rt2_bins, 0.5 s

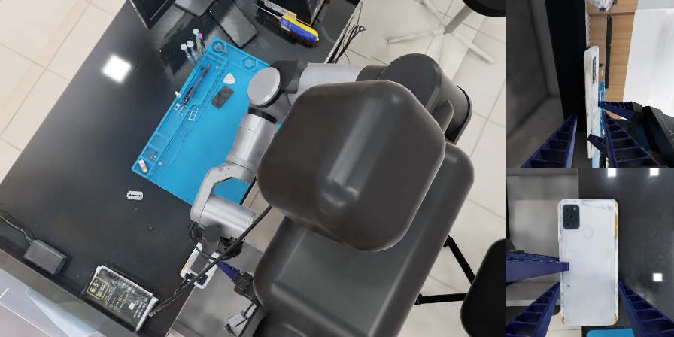R 199 157 14, 0 34 -94, 100 -1 0, 77. L 164 188 6, 98 -1 -18, 18 0 98, 35. Camera 117 88 1089, 9 -15 -99, -87 -50 0

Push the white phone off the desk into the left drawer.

0 128 128 128 128 128 128 81 129 128 128 128 127 129 255
